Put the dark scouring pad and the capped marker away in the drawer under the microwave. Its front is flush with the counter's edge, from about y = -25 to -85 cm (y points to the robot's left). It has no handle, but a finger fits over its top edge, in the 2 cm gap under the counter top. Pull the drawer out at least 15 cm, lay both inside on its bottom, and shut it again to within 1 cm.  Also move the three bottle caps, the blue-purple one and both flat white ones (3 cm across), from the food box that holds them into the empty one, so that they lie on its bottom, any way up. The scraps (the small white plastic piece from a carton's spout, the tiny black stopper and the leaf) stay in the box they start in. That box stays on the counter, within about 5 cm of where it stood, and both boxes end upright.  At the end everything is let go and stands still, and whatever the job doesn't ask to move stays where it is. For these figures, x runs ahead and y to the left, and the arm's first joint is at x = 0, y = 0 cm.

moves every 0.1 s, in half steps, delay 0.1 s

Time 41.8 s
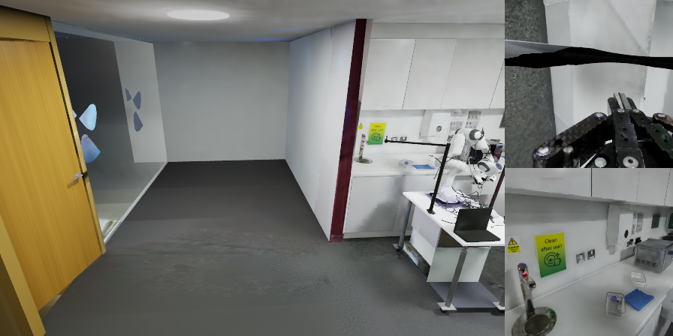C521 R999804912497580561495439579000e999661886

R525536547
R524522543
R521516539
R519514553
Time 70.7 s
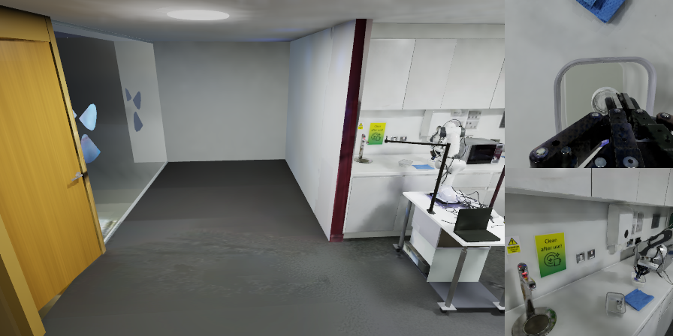C521 R999770999488597521445476580006e989660905

R490470497503492508494
R492474496502494506494
R493480495
R495486494
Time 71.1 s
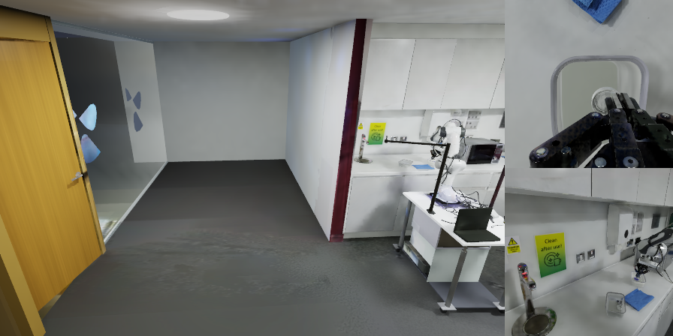C521 R999767999485597521444474578006e989660905

R495492494
R496498495
R496502495
R498504497
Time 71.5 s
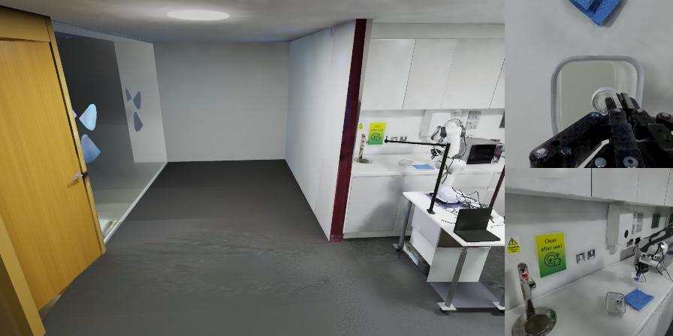C521 R999765999484596521443473578006e989660904

R498504497
R499504496
R500504497
hold
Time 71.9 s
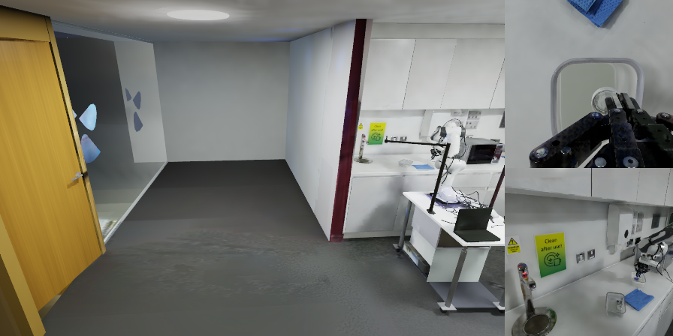C521 R999766999484596521443474578006e988660904

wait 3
R501512502502504499494
R500526503
R500550503502508499494
R501570507502512499494
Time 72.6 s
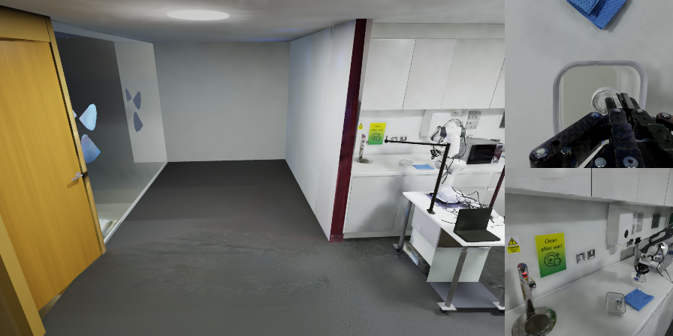C521 R999768999484596521444473579006e988660905

R502576509502510499494
R504576512500508497494
R506562513
R505550516
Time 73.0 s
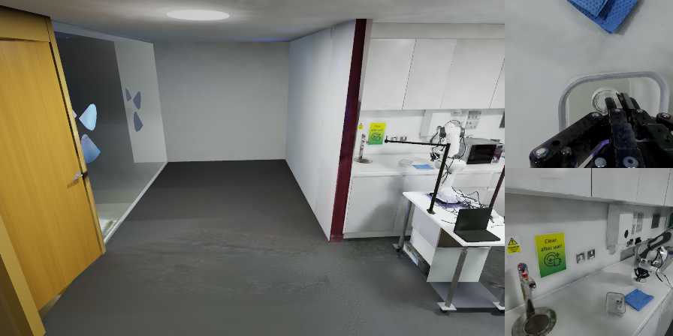C521 R999778999485597522448474581006e989661907

R505532516
R504520515
R504514515
R504510515
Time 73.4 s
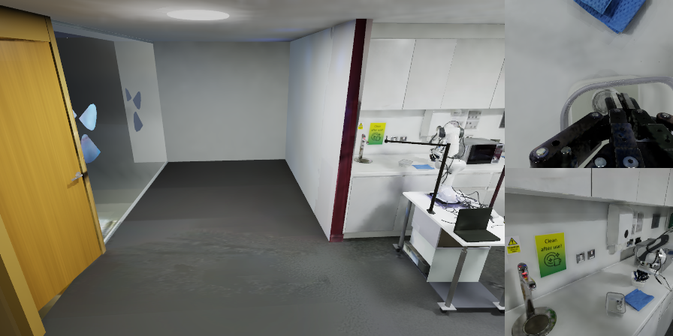C521 R999780999485597521448474582006e989662909

R504510515502498499514
R504508515502498499512
R503508513502498499511
R504506512
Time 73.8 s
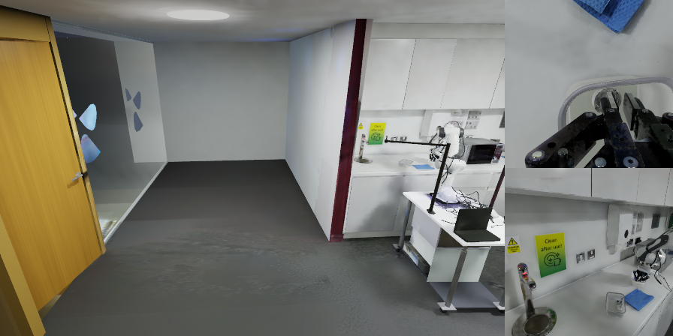C521 R999781999486597522448474581018e989662909

R506504511
R507504509
R506504508
R506502508
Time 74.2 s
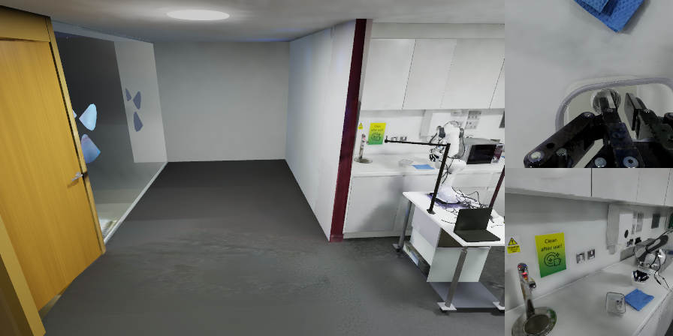C521 R999781999486597522448474581017e989663909

R504502505
R501500504
hold
hold
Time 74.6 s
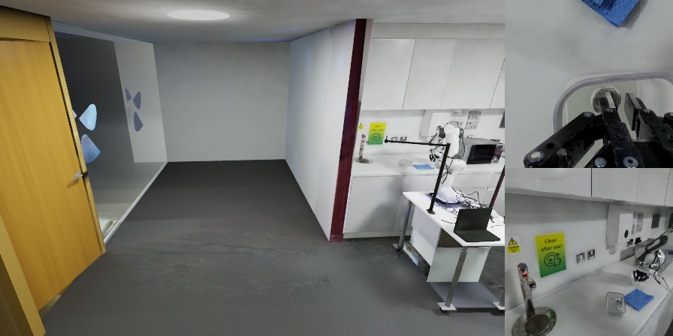C521 R999782999486597522447474581017e990663910

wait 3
R499482498
R499466498
R498426497
R495392491
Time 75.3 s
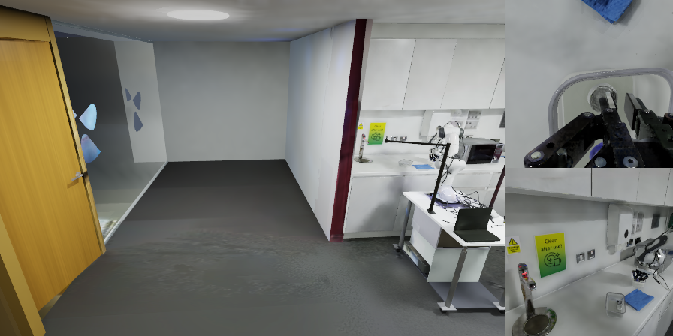C521 R999779999486596524447473580017e989662909

R471380480493502501500
R451382467488504497500
R404420456481504492500
R366454450476504489500
